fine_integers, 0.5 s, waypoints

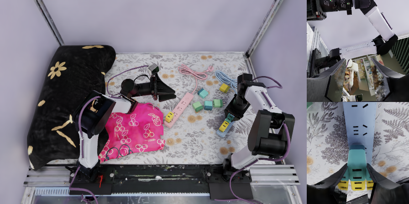R 258 -349 77, 10 -11 -99, -65 -76 1, 26. L 292 -57 249, 1 -98 19, -11 19 98, 43. Camera -178 19 964, 51 1 -86, 0 -100 -1
25847,-34864,7683,28795,-10629,2079,2642,29200,-5653,24850,13791,-689,1013,4313

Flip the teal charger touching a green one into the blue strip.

23832,-34587,5200,28707,-10420,804,1193,29196,-5651,24860,13791,-690,1014,4404
